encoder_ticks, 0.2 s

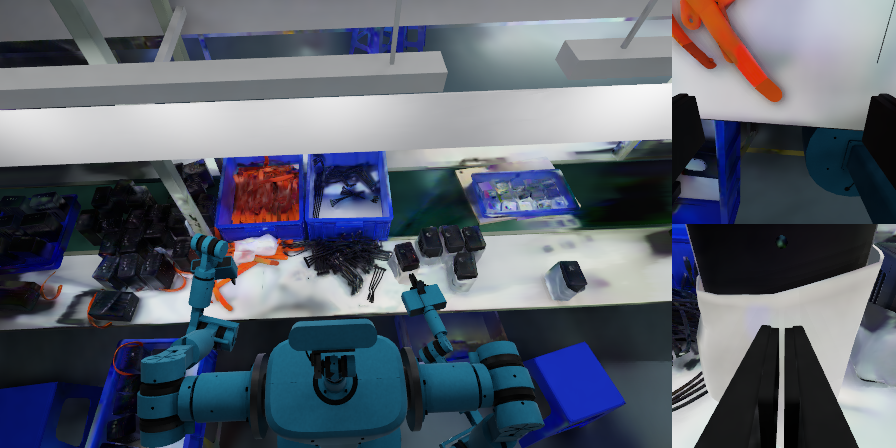R joints 83 -90 69 96 -39 -16 -143, 478 -308 137, 95 20 -22, 21 -98 0, 2. L joints -119 -88 106 -106 -12 132 -26, 474 419 168, 1 0 -100, 8 -100 0, 72. Camera -167 -8 1470, 56 -1 -83, -4 -100 -2
2995,1021,2829,3140,1604,1867,423,2,696,1044,3252,839,1907,3554,1750,72

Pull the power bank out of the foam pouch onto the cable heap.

2994,1033,2810,3146,1612,1865,423,0,693,1040,3251,845,1910,3554,1743,72
